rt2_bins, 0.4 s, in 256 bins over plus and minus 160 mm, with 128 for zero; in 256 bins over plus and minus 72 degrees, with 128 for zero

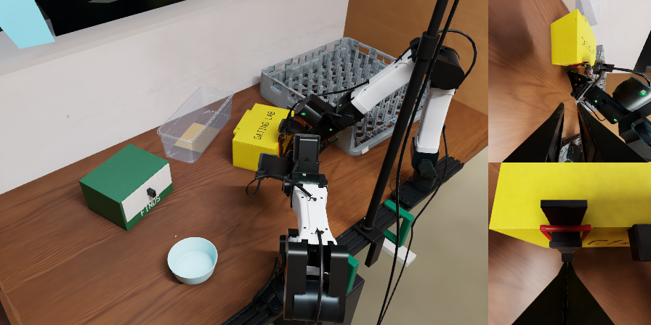R 312 -29 54, 51 28 -81, 49 -87 1, 0. L 195 83 157, 67 -52 -52, 28 -47 84, 17. Camera -356 698 881, 58 -48 -66, -63 -77 0

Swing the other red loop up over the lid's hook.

0 113 87 159 134 118 128 255 128 128 128 128 128 128 208
